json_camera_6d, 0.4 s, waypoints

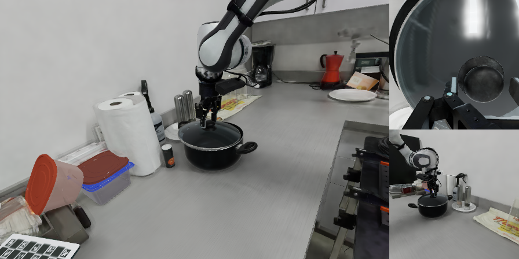R 55 -24 758, 2 90 43, -64 35 -69, 62. Camera 473, -12 -89 -44
{"arm": {"position": [0.055, -0.024, 0.758], "rotation": [0.769, 0.259, -0.585, -0.639, 0.347, -0.686], "gripper": 0.062}}

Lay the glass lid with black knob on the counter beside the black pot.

{"arm": {"position": [0.053, -0.023, 0.759], "rotation": [0.764, 0.268, -0.587, -0.645, 0.341, -0.684], "gripper": 0.008}}
